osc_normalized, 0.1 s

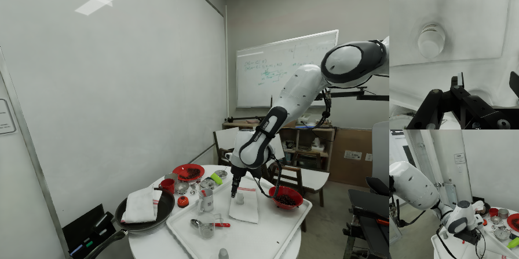R 643 -124 116, 16 10 -98, -21 98 7, 58. Camera 405 559 647, 54 -81 -25, -84 -54 -6

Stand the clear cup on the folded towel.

[0.003, 0.100, 0.003, 0.025, -0.073, 0.118, -0.40]
